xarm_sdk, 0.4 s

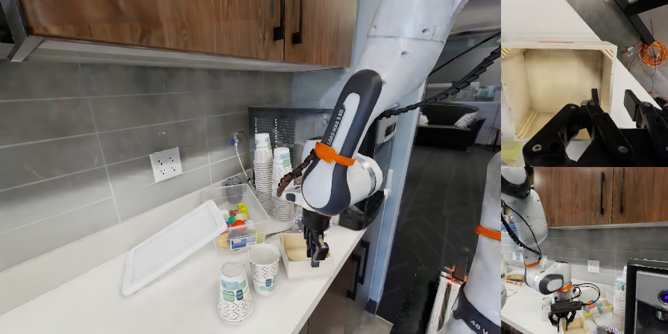R 350 -19 70, 1 0 -100, -76 65 0, 36. Camera 90 462 527, 68 -66 -33, -71 -71 -4
arm.set_servo_cartesian([350.1, -19.0, 70.0, -179.8, 0.3, -130.7])
arm.set_gripper_position(343)

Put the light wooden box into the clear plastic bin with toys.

arm.set_servo_cartesian([352.1, -17.6, 50.2, -180.0, 0.1, -131.1])
arm.set_gripper_position(346)
